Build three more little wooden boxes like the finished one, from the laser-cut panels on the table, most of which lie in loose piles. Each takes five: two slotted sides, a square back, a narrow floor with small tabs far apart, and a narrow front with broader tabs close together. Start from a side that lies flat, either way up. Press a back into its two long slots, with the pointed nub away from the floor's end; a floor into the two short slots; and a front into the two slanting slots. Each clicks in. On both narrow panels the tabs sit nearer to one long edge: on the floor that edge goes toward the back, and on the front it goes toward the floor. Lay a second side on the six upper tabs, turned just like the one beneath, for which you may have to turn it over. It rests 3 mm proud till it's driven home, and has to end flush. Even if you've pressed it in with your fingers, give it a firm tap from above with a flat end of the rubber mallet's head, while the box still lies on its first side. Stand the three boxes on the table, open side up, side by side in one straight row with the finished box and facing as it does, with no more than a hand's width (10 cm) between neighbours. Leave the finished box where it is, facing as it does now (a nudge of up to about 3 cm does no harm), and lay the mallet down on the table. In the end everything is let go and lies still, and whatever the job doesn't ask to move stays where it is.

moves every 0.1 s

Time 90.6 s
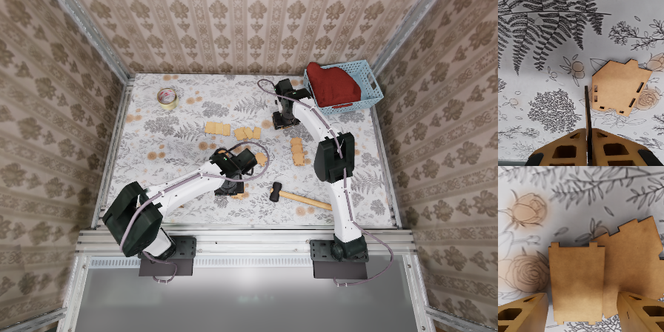C571 R543710372503598520597492523045 L486699295497600500600503506002

R501499499 L508500506503500497498
R501500499 L507500506503500497498
L507499506503499496498
R501501499 L507499507503499496498
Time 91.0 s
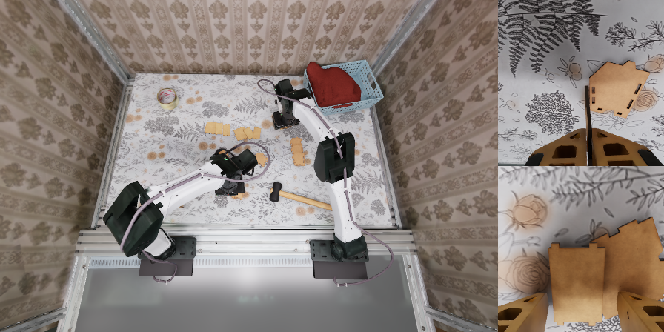C571 R543710372503598521597492523045 L487699296498600501600502505002

R501503497 L505499505502499497498
R501504496 L503498504
R501504496 L502498502
R501504496 L501498501
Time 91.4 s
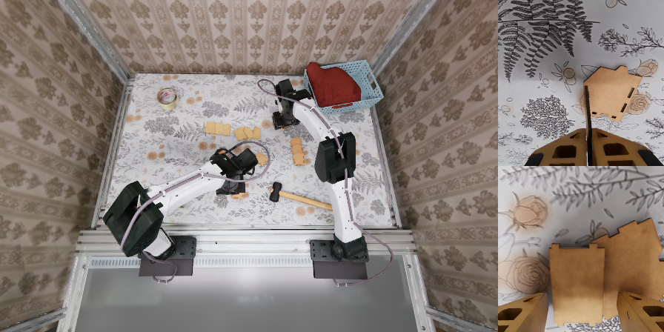C571 R543710372502598522597492523045 L488699296499600503600501505002

R501504496
R501504496
R501504496
R501504496
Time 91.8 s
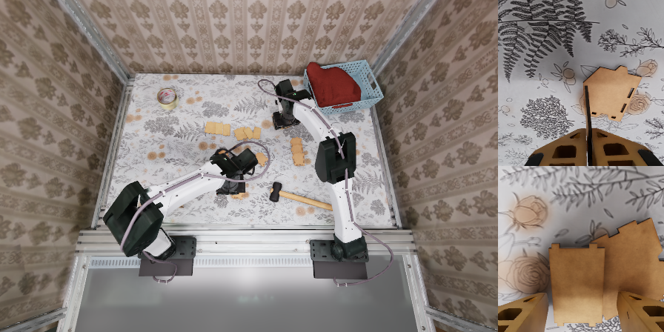C571 R543710372502597522597492523045 L488699297499600503600500505002

R501504496
R502504496
R501504496
R501504496
R501504496
R501504496
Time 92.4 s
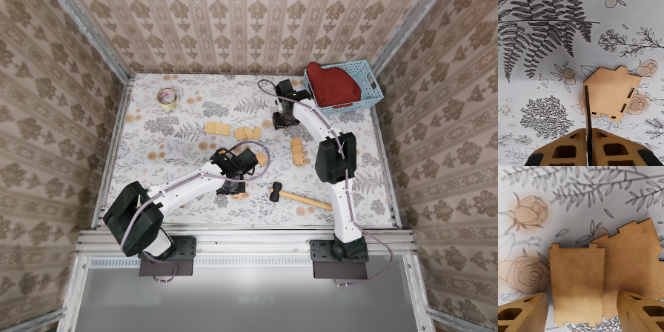C571 R543710372502597523597492523045 L488699297499600503600500505002

R501504496
R501504496498500499477 L501500500
R501504496498500499477
R502504497498500499488 L501501500
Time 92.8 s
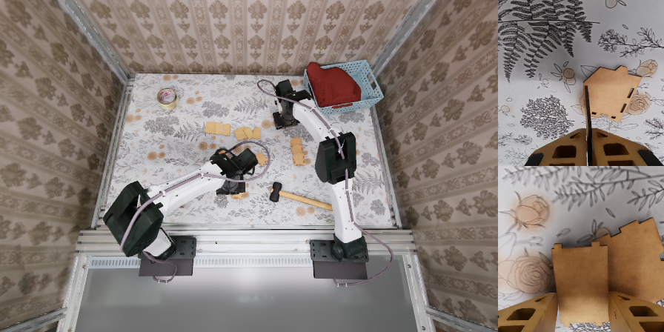C571 R542710372502597523597492523032 L488699297499600503600500506002

R502504497498500499491 L501502500
R502504497498500499491 L501502500
R502503497498500499491 L501503500
R502503497 L501503500
R501503498 L501503500
R501503499 L500504500
R501503499 L500504500
R501503499 L500504500
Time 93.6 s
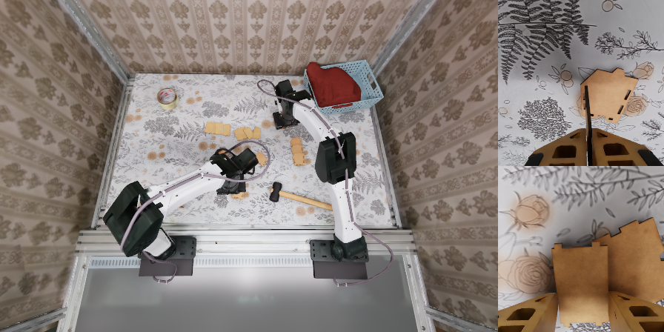C571 R542710372503597523597492523032 L489699297500600503600499506002

R501503499 L499504499
R501502499 L498505498
R501502499 L498505498
R501502499 L498504498
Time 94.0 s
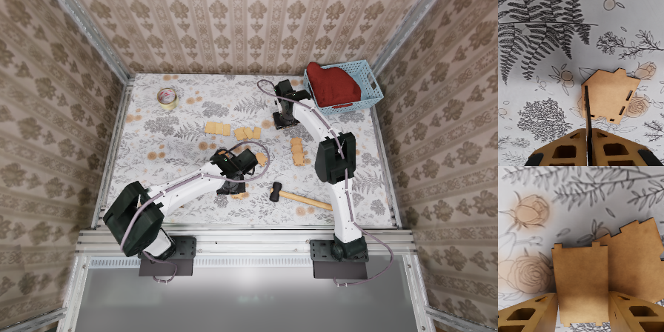C571 R542710372503597522597492523032 L488700297500600503600500506002

R501503499 L499504499
R501502499 L499503499
R501502499 L499503500
R501502499 L500502500
